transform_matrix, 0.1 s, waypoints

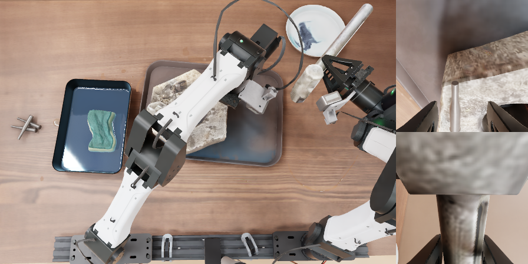R 408 -266 219, 72 70 1, -1 0 100, 31. L 379 -44 119, 15 7 -99, -88 46 -10, 41. Camera 28 40 913, 30 -1 -95, -2 -100 1
right matrix: -0.698 -0.014 0.716 0.408 0.716 0.000 0.698 -0.266 -0.010 1.000 0.010 0.219; gripper: 0.031
left matrix: -0.445 -0.884 0.146 0.379 -0.886 0.458 0.071 -0.044 -0.130 -0.097 -0.987 0.119; gripper: 0.041

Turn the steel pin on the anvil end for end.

right matrix: -0.698 -0.011 0.716 0.408 0.716 -0.006 0.698 -0.266 -0.004 1.000 0.012 0.219; gripper: 0.000
left matrix: -0.493 -0.853 0.169 0.382 -0.860 0.507 0.051 -0.043 -0.129 -0.120 -0.984 0.134; gripper: 0.042
